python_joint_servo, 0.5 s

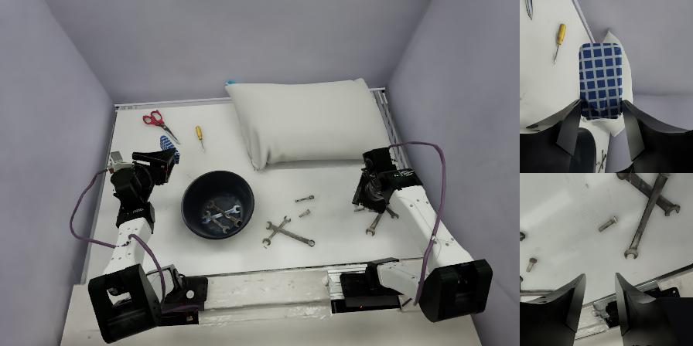R joints 7 68 54 -59 10 30, 218 -288 120, 30 -15 -94, -42 -91 1, 38. L joints 16 65 30 22 23 -71, 368 311 193, 96 -13 -23, 19 -25 95, 52. Camera -111 41 969, 47 -1 -88, -3 -100 -1
right.servo_j([0.119, 1.190, 0.949, -1.033, 0.175, 0.528])
right.gripper.move(0.038)
left.servo_j([0.275, 1.140, 0.515, 0.380, 0.396, -1.236])
left.gripper.move(0.052)

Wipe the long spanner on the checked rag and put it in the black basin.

right.servo_j([-0.179, 1.157, 0.860, -0.931, 0.136, 0.402])
right.gripper.move(0.039)
left.gripper.move(0.012)
